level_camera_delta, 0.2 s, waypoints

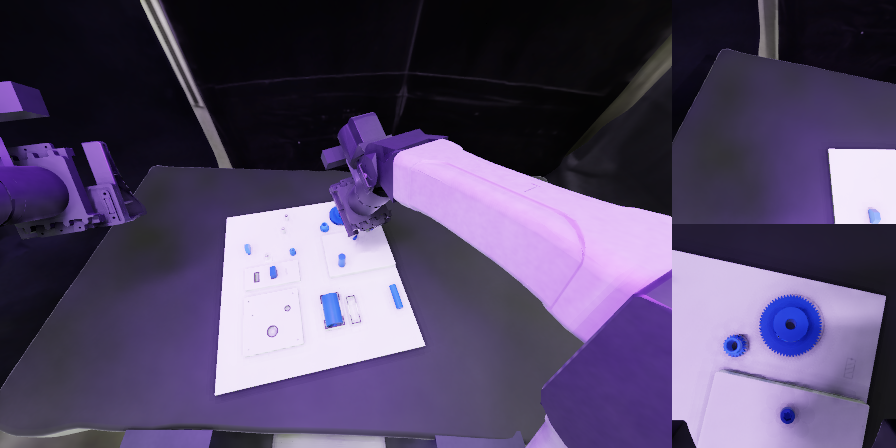R 52 429 280, -17 91 38, 91 0 41, 36. L -335 292 219, -14 66 73, 98 -1 21, 73. Camera 510, 0 82 57, 100 0 0

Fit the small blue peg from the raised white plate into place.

R498519508500500499501 L500500500500500500500
